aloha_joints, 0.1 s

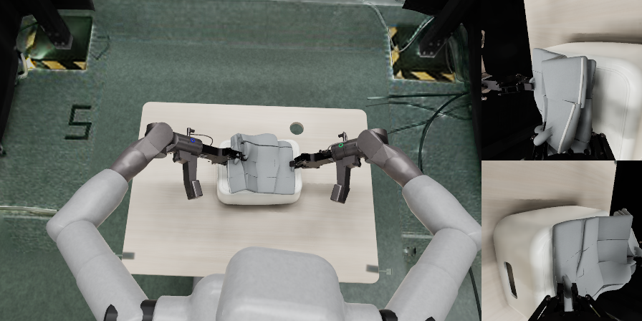R joints 61 40 -88 -60 -64 -58 -16, 454 -105 123, -1 77 -64, -1 64 77, 9. L joints -55 41 78 -66 56 -56 5, 454 71 146, 2 -81 -59, 0 59 -81, 47. Camera 33 49 1286, 35 1 -94, 4 -100 0
[-0.963, 0.708, 1.357, -1.151, 0.984, -0.972, 0.088, 0.67, 1.064, 0.707, -1.532, -1.053, -1.119, -1.013, -0.282, 0.13]

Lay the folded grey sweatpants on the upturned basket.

[-0.962, 0.709, 1.358, -1.153, 0.983, -0.970, 0.088, 0.19, 1.066, 0.706, -1.537, -1.053, -1.118, -1.011, -0.282, 0.00]
